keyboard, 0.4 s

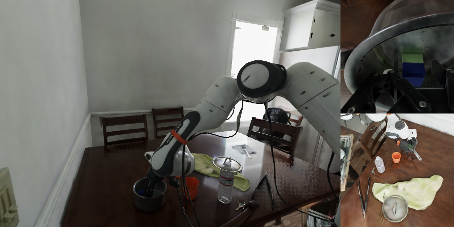R -113 547 668, -44 90 1, 5 4 -100, 55. Camera 572, 1 22 98, 100 -3 0

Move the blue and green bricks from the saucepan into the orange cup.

> x44
